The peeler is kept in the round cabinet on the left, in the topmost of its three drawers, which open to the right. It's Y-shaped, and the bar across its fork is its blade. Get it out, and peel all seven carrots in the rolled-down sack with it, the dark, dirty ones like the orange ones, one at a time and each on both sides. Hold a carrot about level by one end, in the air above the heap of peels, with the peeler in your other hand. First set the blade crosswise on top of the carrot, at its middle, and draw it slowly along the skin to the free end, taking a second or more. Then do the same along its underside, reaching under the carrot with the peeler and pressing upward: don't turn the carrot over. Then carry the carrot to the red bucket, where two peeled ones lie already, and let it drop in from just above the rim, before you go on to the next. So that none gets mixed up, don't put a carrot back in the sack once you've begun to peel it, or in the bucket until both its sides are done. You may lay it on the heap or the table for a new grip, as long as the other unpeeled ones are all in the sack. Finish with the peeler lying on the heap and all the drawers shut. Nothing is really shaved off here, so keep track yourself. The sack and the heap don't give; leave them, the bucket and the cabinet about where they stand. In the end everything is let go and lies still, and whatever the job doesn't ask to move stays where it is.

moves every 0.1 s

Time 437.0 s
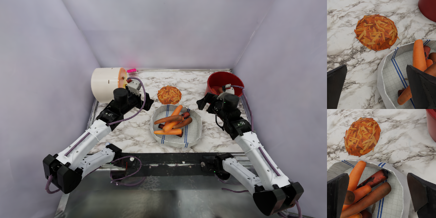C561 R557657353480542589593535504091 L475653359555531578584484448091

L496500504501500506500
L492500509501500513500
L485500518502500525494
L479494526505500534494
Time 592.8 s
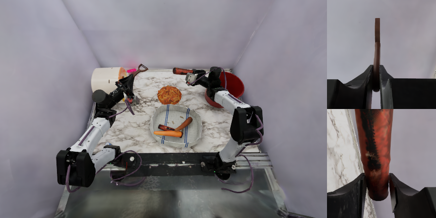C561 R546657409439523576522413544035 L460626373573483566532594489010

R558507481472530513490 L473539499414514483491
R558511481470530513490 L472537493412514480491
R556508480471530513490 L471536490410514478491
R556500481473530513490 L470536488407514476491
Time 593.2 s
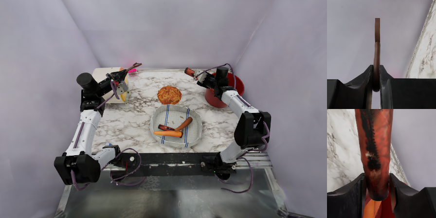C561 R565666403463547580543432559035 L452620375575499566537583459010

R555490482476531513490 L468533484405514474491
R554485482477531513490 L466526480404513471491
R553489482477531513490 L469522475409512471491
R553497481475531514490 L471518472414511471491
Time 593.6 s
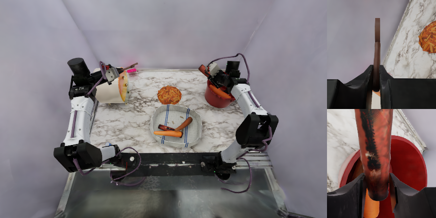C561 R584661398485563576566449555035 L446621379578515561540564434010

R552513481472531514490 L477518469423510472491
R551525479469531514490 L482517466430508473491
R547528477469529514490 L487517464436508474491
R543526477471528514490 L493516463443507474491
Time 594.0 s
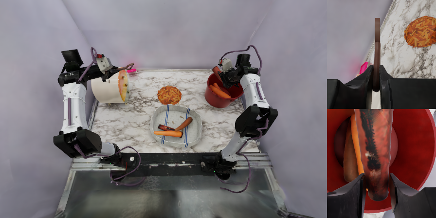C561 R602666394501581558585469542035 L441621380579525556541547422010

R530518480479522512490 L498517463449506475491
R518512484484517510490 L503517463454505476491
R503507488491509508490 L508518464460505478491
R496501496496505506490 L513520466465505480491
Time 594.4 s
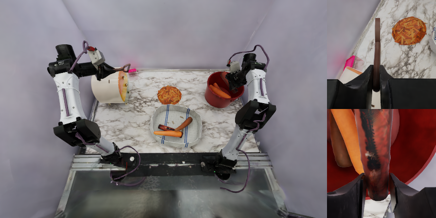C561 R612670389505590543593480531035 L437621377581529551543530415010

R492500501499502505490 L516520469470505482491
R492499504501501504490 L515517474473504483491
R493498507502501504490 L514514478475504483491
R494497508503500504490 L513514479476503483491
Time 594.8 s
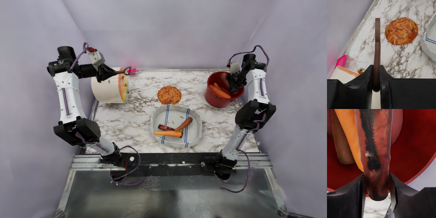C561 R611670388505591541594481530035 L438622375583529548543524413010

R494497508503500503490 L512513480477503485491
R494499507502500503490 L511511479479502487491
R495501505 L510508478481501490491
R496501504 L508505480485500492491
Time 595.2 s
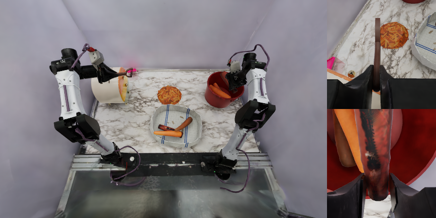C561 R611670389504590543594483529035 L440624375586526544542513410010

R497501502 L506503482487500494491
R497500501 L505504484489500496491
L504504486490500497491
L503503490493500498491
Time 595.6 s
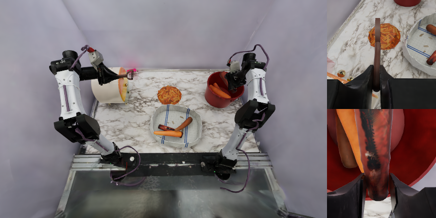C561 R610670390503590543594484529035 L441625372587526542542505409010

L502502494496500499491
L501501497
hold
hold
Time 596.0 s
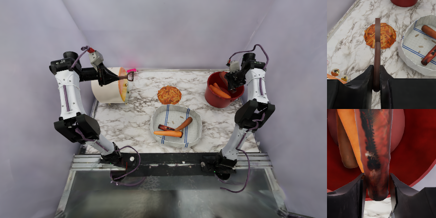C561 R610670390502590543594484529035 L441625370587526541542500409010

hold
hold
R501499500500500499519
R501499500500500499519
R501499500500500499518
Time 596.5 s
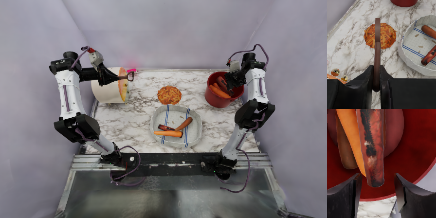C561 R610670390503590544594483529052 L441625370587526541542500409010

R501500498
R500501497
R500501496
R500501496
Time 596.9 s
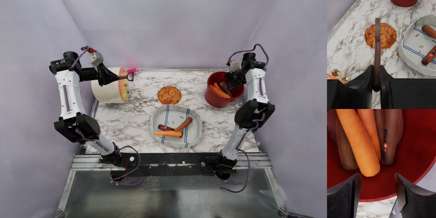C561 R610670391503590544594483529053 L441625370587526541542501409010

R499500495
R497500494499501500500
R481495485498508502500
R466490475497514504500
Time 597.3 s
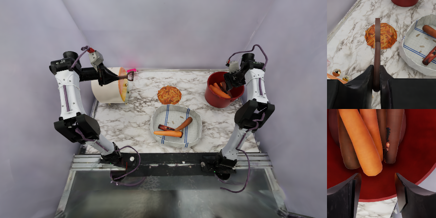C561 R607671389503591542595484528053 L441625370587526541542501409010

R451485466498522505505
R444481460499527505505
R443490455498530505500
R446500454497532505500
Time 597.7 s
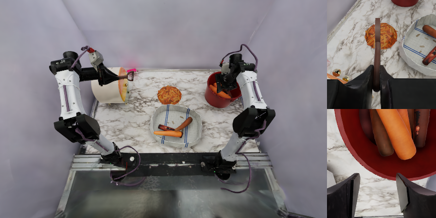C561 R588665379506591541599489510056 L441625370587526541542501409010

R448513454496533505500
R449519455495533505500
R449520457496533504500
R449518460498533504500
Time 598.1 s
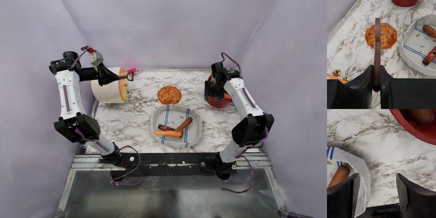C561 R569670365510593534599494487056 L441625370587526541542501409010

R450518459498534503500
R451518458498534503500
R457525460497536503500
R462531461496537502500
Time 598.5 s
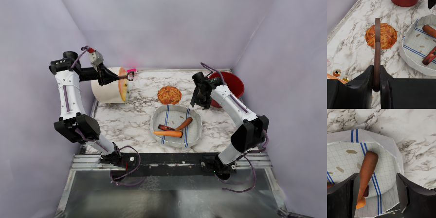C561 R550676354513595530593499463056 L441625370587526541542502409010

R473539467495538502500
R481544473496537502500
R492541482496532501500
R497536491498526500500
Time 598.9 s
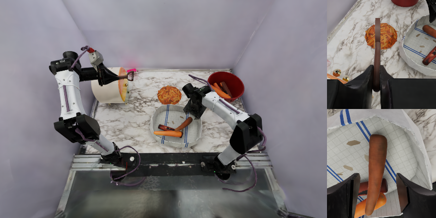C561 R542685346516596522580500440056 L441625370587526541542502409010

R501523498499517498500
R502517499498511497500
R505514497497506496500
R507513496497504495500
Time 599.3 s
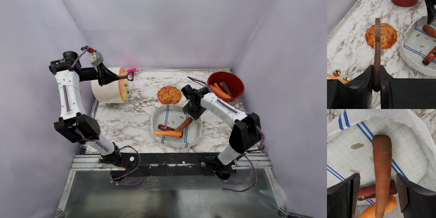C561 R541688346516596521572503430056 L441625370587526541542502409010

R508512496497502495500
R508512495496502495500
R508511495496501495500
R506508496497501496500
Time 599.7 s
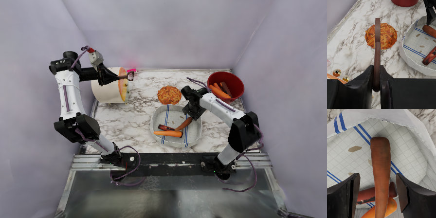C561 R541690346519596519571500429056 L441625370587526541542502409010

R505504496498500497500
R504500497
R503499497
R502499497
